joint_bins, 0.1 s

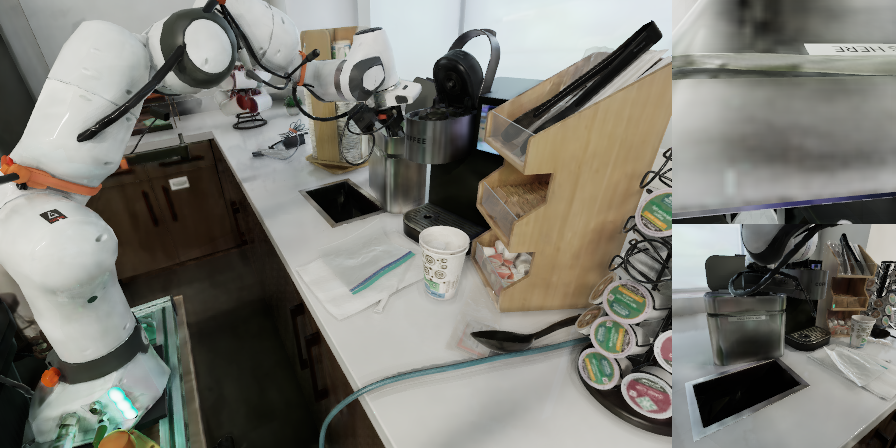R joints 30 40 -14 -76 5 133 33, 767 266 132, 31 3 -95, 24 96 11, 61. Camera 201 -553 482, 33 80 -49, 90 -43 -8

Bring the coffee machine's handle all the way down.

128 128 127 129 129 127 128 174
